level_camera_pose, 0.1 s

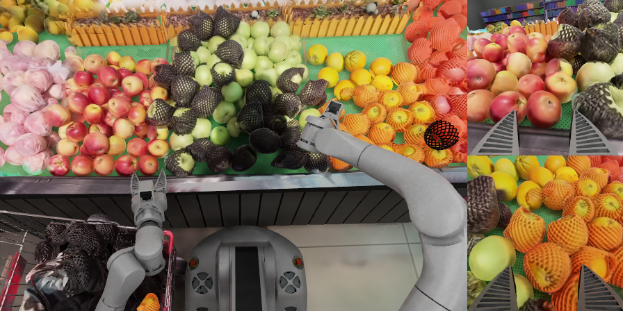R 322 969 630, 39 77 51, 85 -10 -51, 99. L -299 1004 491, -22 43 88, 98 13 18, 79. Camera 1016, -2 87 49, 100 2 0
R581742408539577551585490449099 L425751373478543588598513518079

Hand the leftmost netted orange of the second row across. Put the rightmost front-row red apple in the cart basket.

R581744408540577550585490448098 L425752374478543588597513518079
